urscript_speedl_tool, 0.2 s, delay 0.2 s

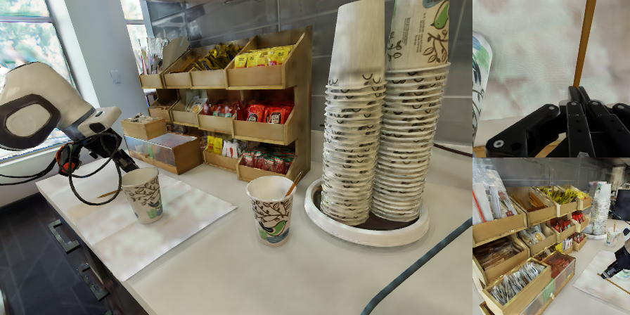R -297 279 586, 37 89 25, -57 0 82, 5. Camera 335, -4 39 92, 99 11 0

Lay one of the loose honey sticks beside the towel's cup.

speedl(in_tool([0.013, -0.002, 0.028, 0.02, -0.01, -0.01]), a=5)
rq_move(255)
